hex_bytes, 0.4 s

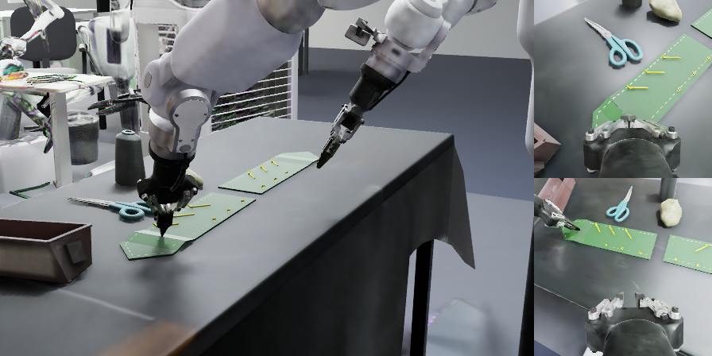R 98 336 1233, -53 85 -3, 9 9 99, 21. L -172 414 1082, -18 88 43, 92 0 39, 0. Camera 433, 0 28 96, 100 0 0

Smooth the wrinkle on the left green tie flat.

800800800800800800C2F7867787E6800800800FFF
